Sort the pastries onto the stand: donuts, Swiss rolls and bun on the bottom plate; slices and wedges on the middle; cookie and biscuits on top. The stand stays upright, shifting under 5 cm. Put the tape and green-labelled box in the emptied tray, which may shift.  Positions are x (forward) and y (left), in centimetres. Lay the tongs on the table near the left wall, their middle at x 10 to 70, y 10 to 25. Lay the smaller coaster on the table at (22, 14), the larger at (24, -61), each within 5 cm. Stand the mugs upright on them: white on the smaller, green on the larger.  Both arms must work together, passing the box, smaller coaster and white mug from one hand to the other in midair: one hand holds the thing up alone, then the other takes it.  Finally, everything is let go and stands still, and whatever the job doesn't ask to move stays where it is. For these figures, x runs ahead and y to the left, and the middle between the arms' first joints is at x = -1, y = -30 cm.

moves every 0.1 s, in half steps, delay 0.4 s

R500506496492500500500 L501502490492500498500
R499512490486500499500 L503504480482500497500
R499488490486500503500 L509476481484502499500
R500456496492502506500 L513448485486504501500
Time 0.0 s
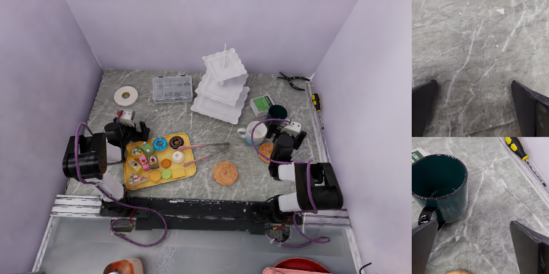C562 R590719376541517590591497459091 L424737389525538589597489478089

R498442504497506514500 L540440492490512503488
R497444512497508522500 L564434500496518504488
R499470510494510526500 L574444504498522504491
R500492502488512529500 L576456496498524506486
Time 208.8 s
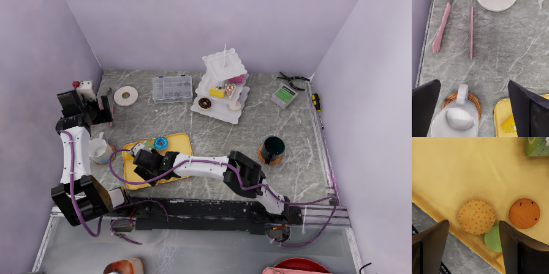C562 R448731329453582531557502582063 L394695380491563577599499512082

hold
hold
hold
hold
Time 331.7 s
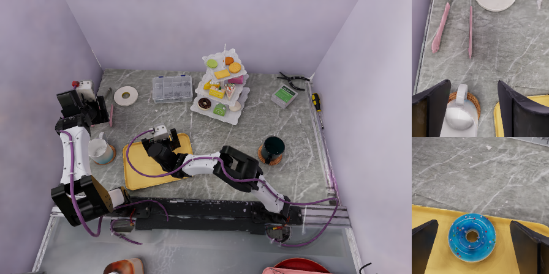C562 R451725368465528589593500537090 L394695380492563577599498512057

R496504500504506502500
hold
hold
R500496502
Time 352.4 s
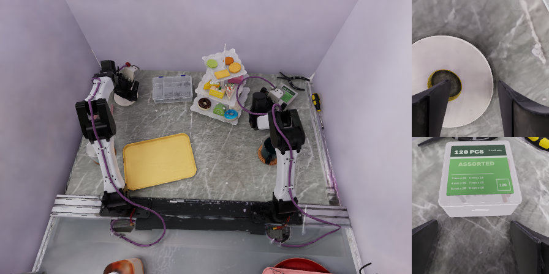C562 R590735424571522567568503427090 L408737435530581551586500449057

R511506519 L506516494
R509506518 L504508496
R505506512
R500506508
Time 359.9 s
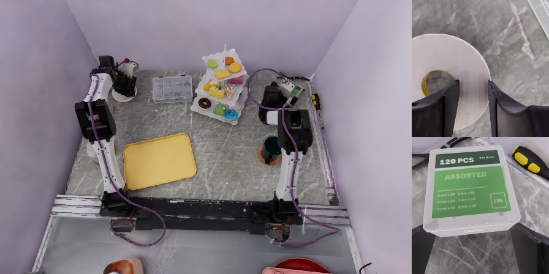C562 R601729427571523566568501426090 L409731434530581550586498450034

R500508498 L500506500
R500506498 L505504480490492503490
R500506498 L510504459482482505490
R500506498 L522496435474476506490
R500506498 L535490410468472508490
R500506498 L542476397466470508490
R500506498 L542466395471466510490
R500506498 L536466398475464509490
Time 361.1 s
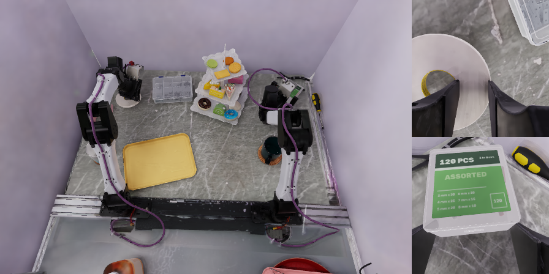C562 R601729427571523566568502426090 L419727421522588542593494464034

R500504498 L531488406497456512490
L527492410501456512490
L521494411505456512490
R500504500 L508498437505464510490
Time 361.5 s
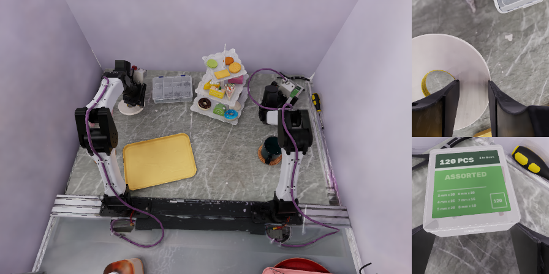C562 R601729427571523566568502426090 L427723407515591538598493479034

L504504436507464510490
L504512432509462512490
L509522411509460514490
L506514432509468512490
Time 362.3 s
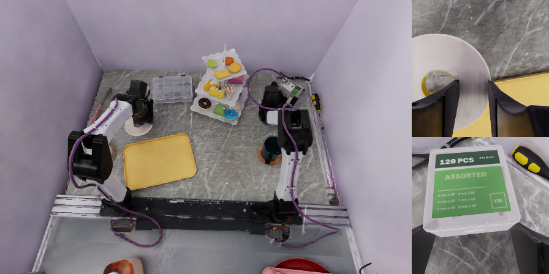C562 R601729427571523566568502426090 L439721382500590544600497505034

L489526441517468509490
L481534443519468509490
L478548423519468509490
L481538441515474509490
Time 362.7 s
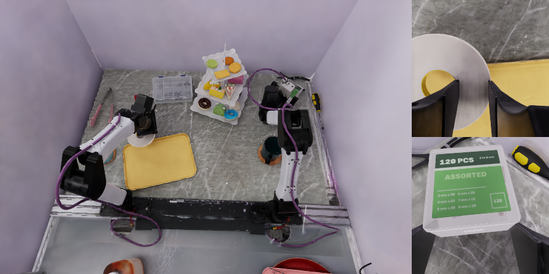C562 R601729427571523566568502426090 L441723371495587550599496516034

L479536457514480507490
L476540471512482507490
L474550465511486509490
L476542471507490512490
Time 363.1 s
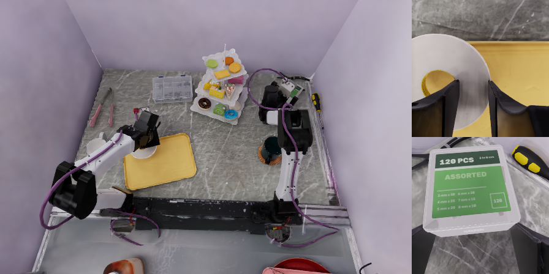C562 R601729427571523566568502426090 L443727360492583555597494524034

L475534483507490512490
L474532494505490512490
L471536492503490514490
L471538490501492514490
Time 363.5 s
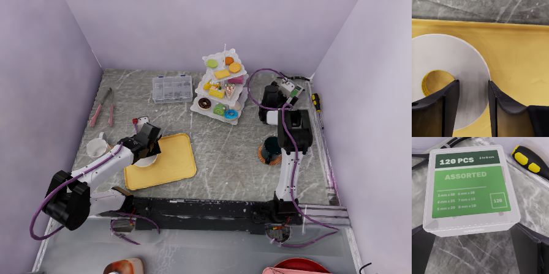C562 R601729427571523566568501426090 L443732355491581558596491526034

L471534492499492514490
L469536488497492516490
L467538486495492516490
L465542482493492518490
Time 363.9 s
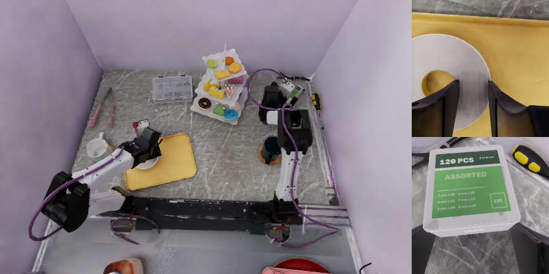C562 R601730427571523566568501426090 L443734355492579560596490527034

L465538482493492518490
L467532484495492516490
L467528486497492516490
L467526486497492516490
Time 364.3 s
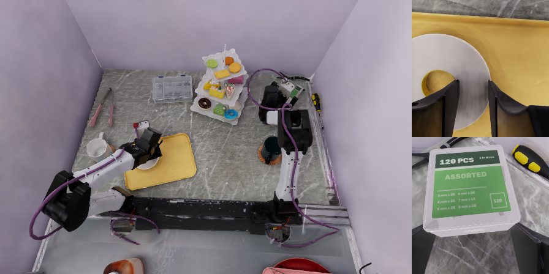C562 R601730427571523566568501426090 L443735355492579560596490527034

L467526486497492516528
L467524488497492516528
L471522488497494514523
L479514491497494510500
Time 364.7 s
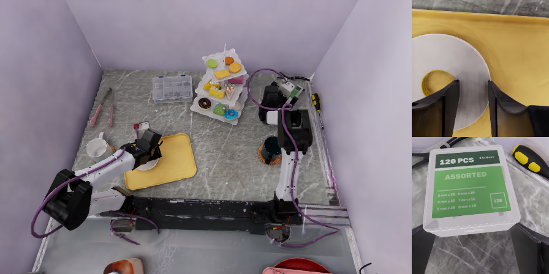C562 R601730427571523566568501426090 L443736355491580560596490527034

L488506497498496506500
L492504496
L496504496
L498504496
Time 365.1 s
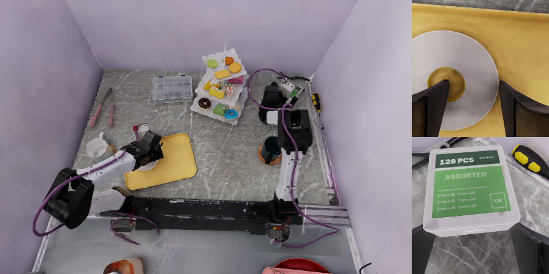C562 R601730427571523566568501426090 L440739354486580559595495530060

L498504496
L500504496
L500504494
L500502496
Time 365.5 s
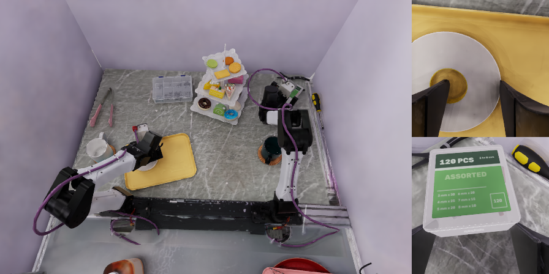C562 R601730427571523566568501426090 L439739354484579559595496531060

L500502496
L500502496
L500502496
L500502496
L500502496
L500502496
L500502496
L500502496
R492498498496490500490 L495496488494502502500
R484496499492480502490 L491490482490502505500
R475484487486466503490 L503470482490502499500
R470472474482456503490 L515450487493504490500
R469450452482448503490 L544432501500506474500
R469424448488446505490 L571416518510506457500
R474430461496458504490 L568426524512506459500
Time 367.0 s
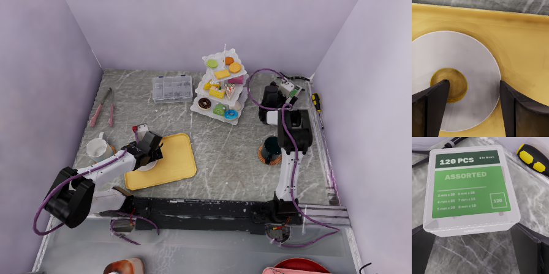C562 R599731428567526570572501431090 L438739352482581556595499531060

R465442454496456504490 L579428523511508453505
R456460440492450504490 L587430521509510447505
R462482440488458503490 L577434522511508455500
R462472436492458502490 L585428523513512451500
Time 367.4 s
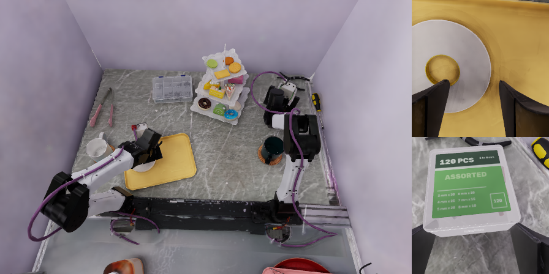C562 R596725421549534580586498448090 L442733351490584554595492530060

R458464436496456502490 L593424521513514449500
R460474436496460502490 L587426523513514451500
R456474430496458502490 L598418524515518447506
R450472431498454502490 L606412524517520443506
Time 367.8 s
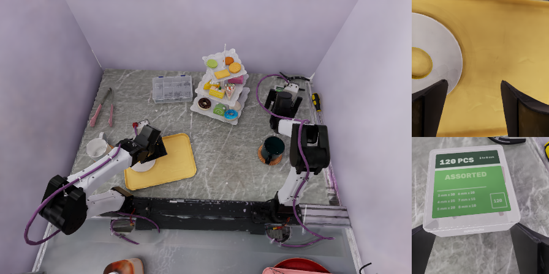C562 R592721413533539586593499464090 L449729351504585552593478529064

R454482437496460500490 L595416522519518449500
R446480433498454500490 L602410526521520443500
R440478433500450500490 L608404528520520439500
R448488441498458500490 L592408529521518445500
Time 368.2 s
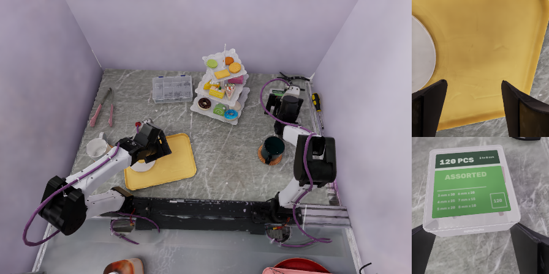C562 R586718404516542589598500482090 L458727350520585549590464526069

R444486435500454500490 L590412529521518443506
R438484433502450500490 L590416529521518441506
R446492437500458500490 L578426528519516447500
R442490431502454500490 L571436520515516447500
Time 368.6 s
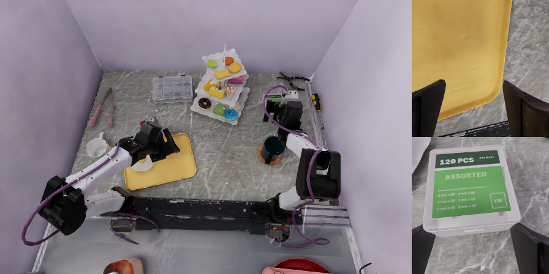C562 R580715395499544590600501501090 L468722350538579548582447521070

R438488427504452502490 L565444512513518445500
R444496431502456502490 L555448511513516451500
R439496423504454502490 L553442509513520449505
R437494422506450504490 L552434505515522447505
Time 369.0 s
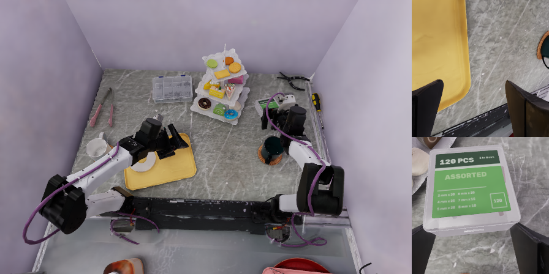C562 R574712388483543588598502518090 L477717352555569547572432516075

R444500425504456504490 L546436505517520451500
R439500419504454504490 L542436496517524449500
R435498416506452504490 L539430490517528447500
R443504423504456504490 L533430490519526453500
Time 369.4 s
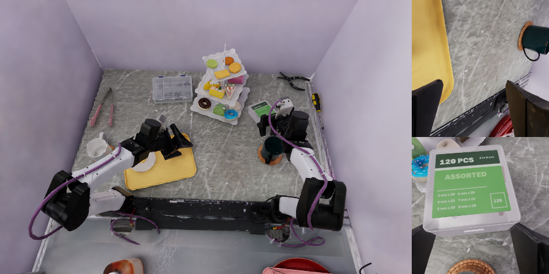C562 R567710379466541585593502536090 L482716352568559543560421515079

R437506420504454506490 L529428482519530451500
R431508418504450506490 L526424472521532449500
R440516427502458506490 L521432475519530455500
R431514424502454508490 L518430471522532457500
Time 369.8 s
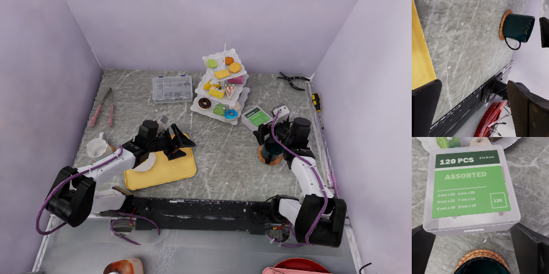C562 R560707370451538579585501553090 L486715351580547537546412513079

R423512422502450508490 L518424469523534455500
R428514428500454506490 L514430471524530459500
R423512420500450508490 L520434471522534461500
R425510414500448508490 L526434470522536459500
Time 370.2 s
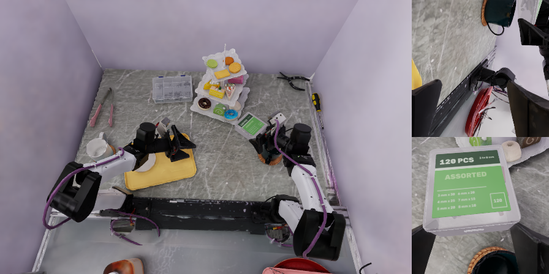C562 R554706363439534571576500565090 L488712348589534530532406511079

R435514424500454508490 L523438475522534465500
R433512420501452510490 L528442470522536465500
R437512422501454510490 L530442466524540467500
R437512422499454510490 L532446466524540467500
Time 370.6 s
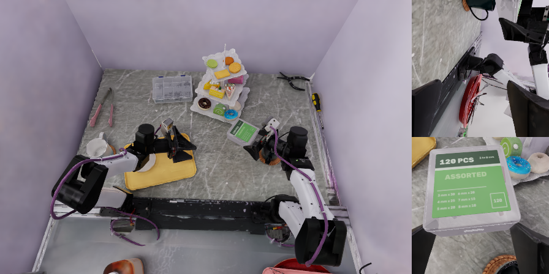C562 R546706355426532559563500578090 L491709345596521520520402508079

R444510425498458508490 L528450472524536471500
R454512433498464508490 L525446481528530472500
R462514438496470506490 L521446485531526474500
R469516444496474506490 L517452487529524478500
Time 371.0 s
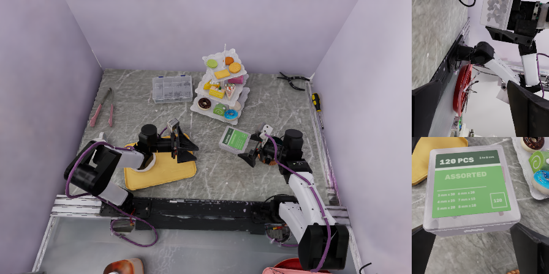C562 R538705348416529546548499588090 L495710342599512508511401511079

R471514450496476506490 L513458489525520481500
R475516455494478506490 L511458489525518483500
R477516457494478504490 L510464491523516485500
R478514459496480504490 L512468491521516485500
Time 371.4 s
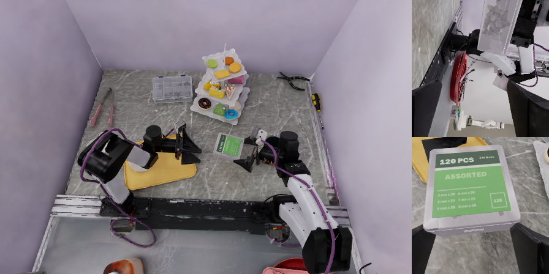C562 R533705343411527537538498593090 L498709340600506499506401509079

R477514457496478504490 L512474493521516487500
R480516459494480504490 L510474493519514487500
R486516465494484504490 L508468494521512487500
R488516467494486504490 L506462494523510487500
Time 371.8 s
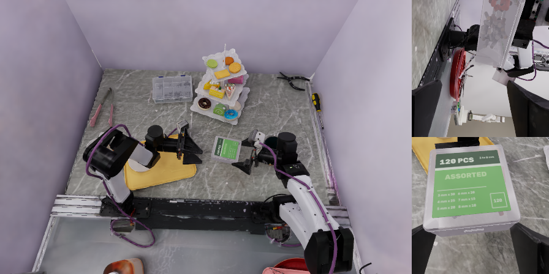C562 R531705340409526533533498594090 L499709340600504495504400509079

R490516469494486504490 L506462496523510487500
R490516469494486504490 L504462496523510487500
R488514469494486504490 L504462496523510487500
R490512473496490502490 L504466496521508489500
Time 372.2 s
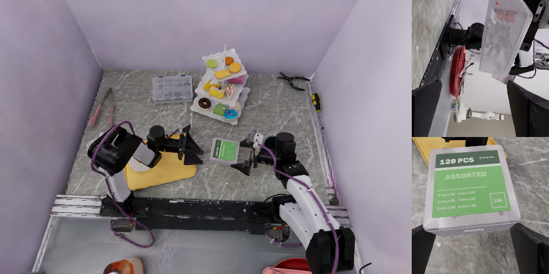C562 R530705339408526530531498595090 L500711340600504493504401510079

R493506482498492502490 L502476494516506491500
R498502492 L500484496510504493500
L500488498508502496500
R502504500 L500492500
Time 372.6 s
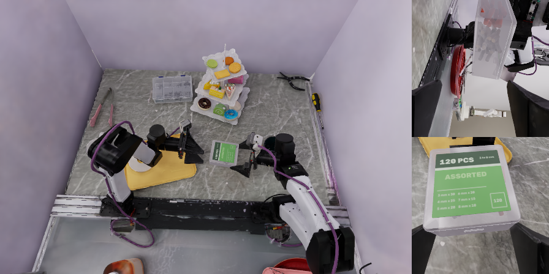C562 R529706336407525526527500596090 L500708340600501491501400505079

R502504502 L500496502
R502504502
R502504502
R502504502
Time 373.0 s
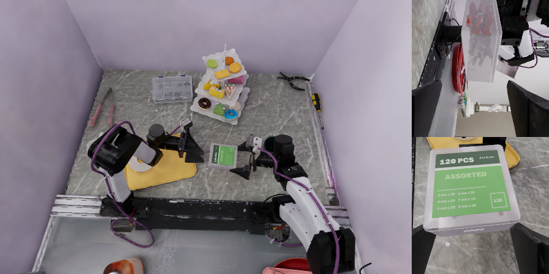C562 R528706335406524524524499597090 L500706339599499488499400500079

R502502502
hold
hold
hold
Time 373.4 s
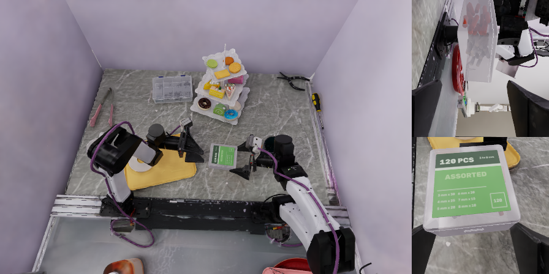C562 R528706335406524523524500597090 L500706339599498488498400499079

L506502504498496502500
L510502505
L522500505
L534500506498494500500
L540502504498494500500
L540504504496494500500
L534508506494494502500
L531512510494494502500
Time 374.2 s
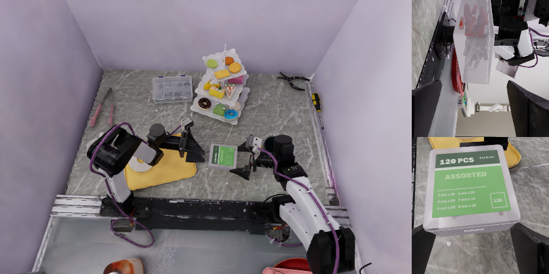C562 R528707335406524523524500597090 L503705338599498488498400499079

L527518508492494504500
L524520507490496505500
L522524507490496505500
L520524505490498505500
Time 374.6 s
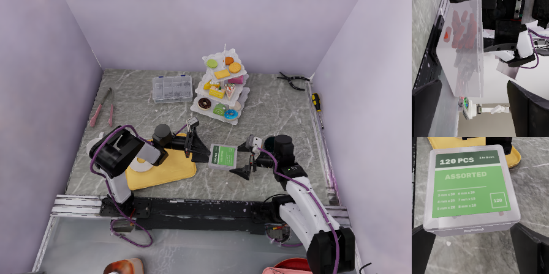C562 R528707335406524523524500597090 L508703337599496487496400496079

L520522505490498505500
L514520505490498505500
L510520507490496505500
L506522508490496507500
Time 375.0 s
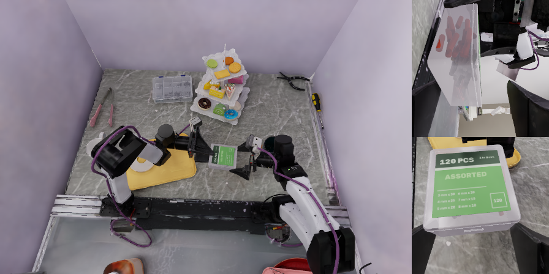C562 R528707335406524523524500597090 L511703337599496487496400496079

L506522508490496507500
L506522508490496507500
L504520508492496504500
L504520508492496504500
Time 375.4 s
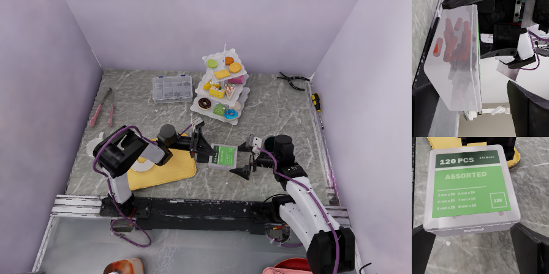C562 R528707335406525524524500597090 L512702337599496486495400495079

L502514506494498504500
L502506502
hold
hold
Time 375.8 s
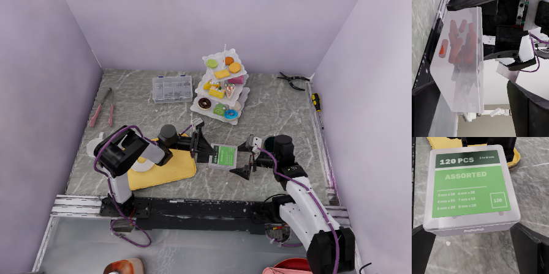C562 R528707335406525524524500597090 L512704337599497488497400498079

hold
L500498498500500498460
L500498498500500498460
L500498500500500498460
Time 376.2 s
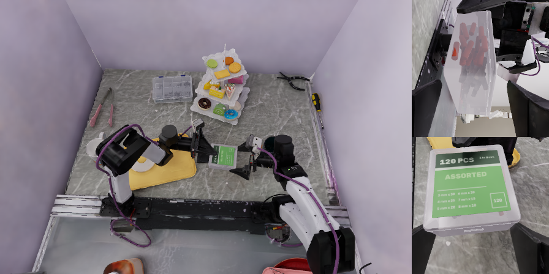C562 R528707335406525524524500597090 L513705338599498488498400500079

L498496500502500498486
L498496500502500498487
L498496500502500498488
L498496500502500498488
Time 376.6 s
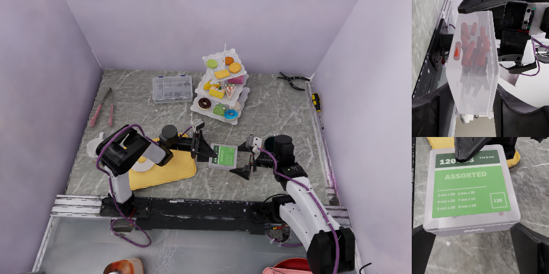C562 R528707335406524524524500597090 L513706338599499488499400500042

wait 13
R500500502498500500514
hold
hold
hold
